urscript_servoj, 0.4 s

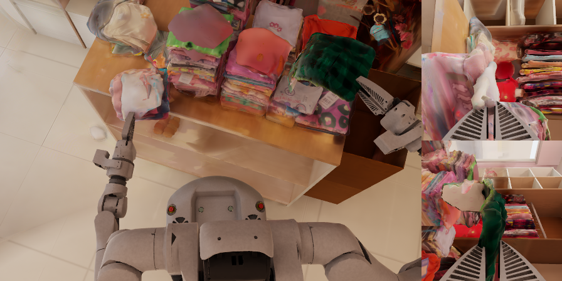R joints -112 -49 54 -94 -18 64 14, 447 -403 439, 82 57 -3, 3 2 100, 18. L joints 109 16 -13 -108 -107 15 -13, 494 313 155, 99 -14 -9, 9 -1 100, 9. Camera -49 48 1365, 34 -1 -94, -4 -100 0
servoj([-1.9568, -0.8499, 0.9475, -1.6381, -0.3124, 1.1109, 0.2496]) # right
rq_move(217) # right
servoj([1.8951, 0.2738, -0.2355, -1.8850, -1.8677, 0.2635, -0.2231]) # left
rq_move(235) # left

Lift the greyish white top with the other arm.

servoj([-1.9593, -0.8302, 0.9443, -1.6704, -0.3222, 1.0961, 0.2499]) # right
rq_move(255) # right
servoj([1.9254, 0.2734, -0.2678, -1.9691, -1.8983, 0.2679, -0.1903]) # left
rq_move(255) # left
